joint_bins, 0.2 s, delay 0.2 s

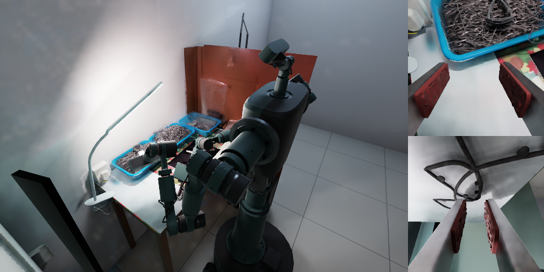R joints 132 -132 34 36 42 -55 -40, 299 240 24, -7 68 -73, -99 -10 -1, 16. L joints -100 -90 125 -128 6 97 -16, 499 283 147, 61 -19 -77, -29 -96 0, 46. Camera -176 701 826, 48 -67 -56, -81 -59 0

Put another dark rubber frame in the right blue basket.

128 128 128 126 129 130 126 48 128 128 128 128 128 128 128 134
